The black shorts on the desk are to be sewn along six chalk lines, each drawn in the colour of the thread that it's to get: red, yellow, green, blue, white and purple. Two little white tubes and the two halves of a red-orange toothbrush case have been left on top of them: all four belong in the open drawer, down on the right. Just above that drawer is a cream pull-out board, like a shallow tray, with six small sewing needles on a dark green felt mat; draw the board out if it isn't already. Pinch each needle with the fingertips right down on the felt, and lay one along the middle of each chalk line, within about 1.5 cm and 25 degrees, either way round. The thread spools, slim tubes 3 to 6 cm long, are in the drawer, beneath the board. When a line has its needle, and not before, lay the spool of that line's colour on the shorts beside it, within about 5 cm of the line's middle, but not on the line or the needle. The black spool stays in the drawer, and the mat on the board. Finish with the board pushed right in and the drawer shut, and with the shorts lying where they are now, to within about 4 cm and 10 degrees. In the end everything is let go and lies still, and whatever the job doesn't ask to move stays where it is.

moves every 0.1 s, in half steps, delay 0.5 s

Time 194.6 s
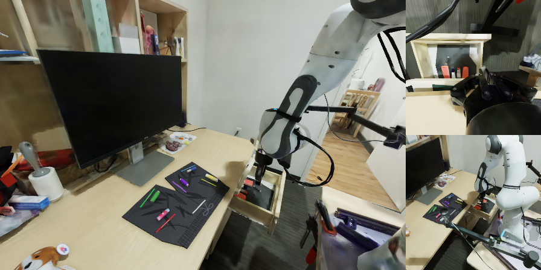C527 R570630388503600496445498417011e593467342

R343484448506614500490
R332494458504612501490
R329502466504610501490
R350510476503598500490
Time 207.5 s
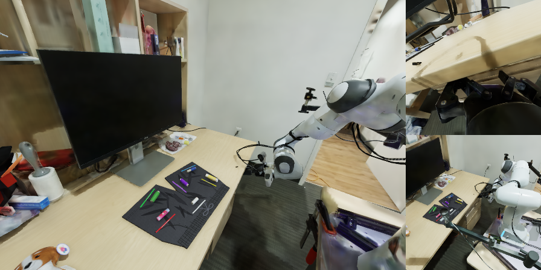C527 R557655445413532539549535580087e628529369

R479530484494498492500
R479530484494498492500
R479530484494498492500
R479530484494498492500
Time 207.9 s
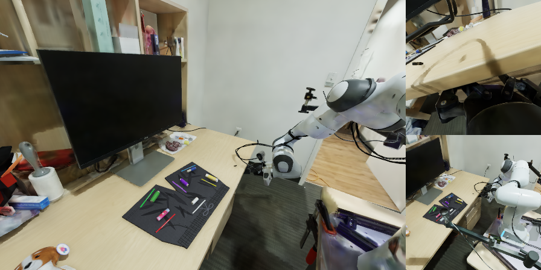C527 R555655445413531539548535580087e628529369

R479530484494498492500
R479530484494498492500
R479530484494498492500
R479530484494498492500
R479530484494498492500
R479530484494498492500
R479530484494498492500
R479530484494498492500
R479530484494498492500
R494534476494498492500
R509536468494498492500
R527538457494498492500
R544540448494498492500
R567540434491496489500
R592538421489494485500
R612532407489492482500
R623522398488490481500
R609516401488490484500
R591512407489488485500
R560512420491490489500
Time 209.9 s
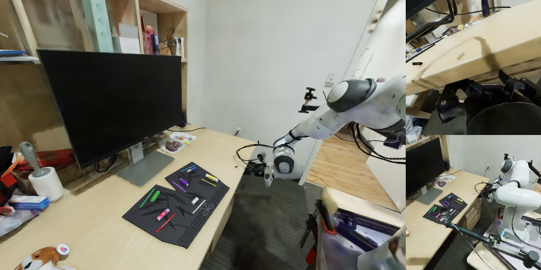C527 R559657443414533539550536579087e629528368

R537514431492490491500
R522518439491490492500
R518520444493492493500
R518522447493492493500
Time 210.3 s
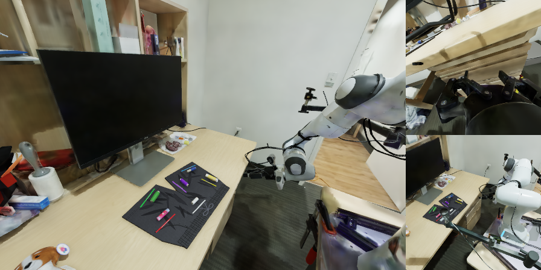C527 R573658437416539537551535579087e633524368

R518522447493492493500
R517520456494494495500
R515512474497498495500
R512506489
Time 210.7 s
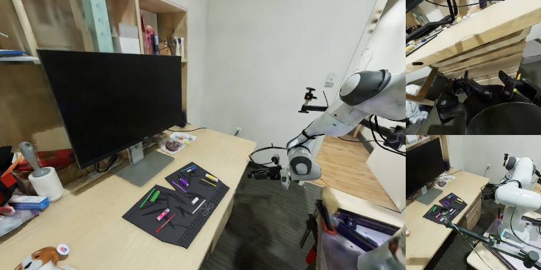C527 R576657435416540536551535579087e635521367

R506502500
R500498503
R496500504
R495500503
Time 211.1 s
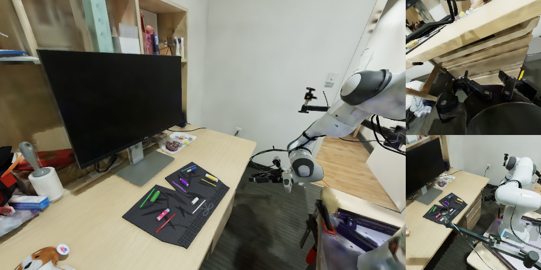C527 R577660429415543532548536580087e636520367

R493502502
R496502502
hold
hold
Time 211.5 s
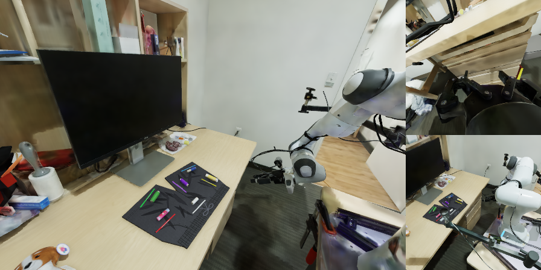C527 R579660428416544532549536579087e637520366

hold
hold
hold
hold
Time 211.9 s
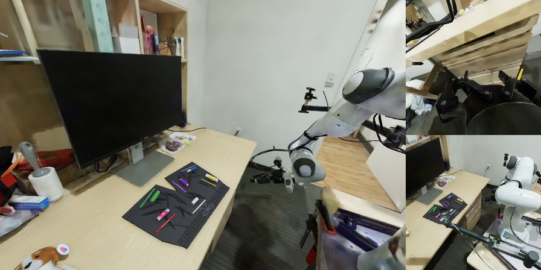C527 R578659428416544532549536580087e636520366

hold
hold
hold
hold
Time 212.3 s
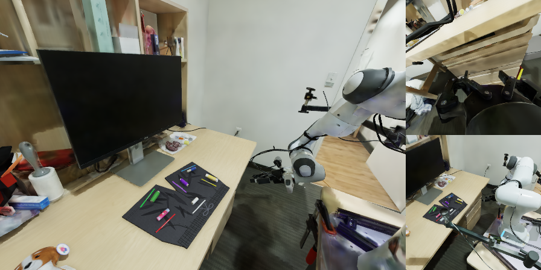C527 R578659428416544532549535580087e636520366

hold
hold
hold
hold
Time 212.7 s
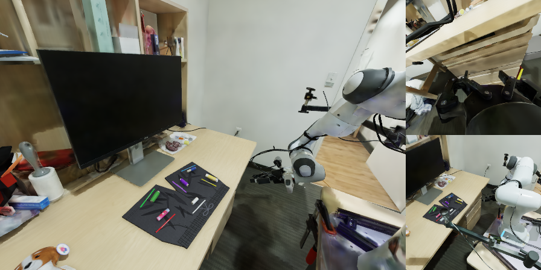C527 R578659428416544532549535580087e636520366

hold
hold
hold
hold
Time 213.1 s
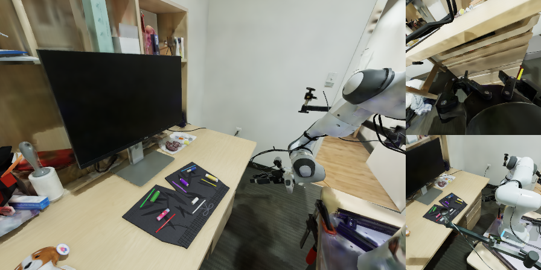C527 R578660428416544532549536580087e636520366

done
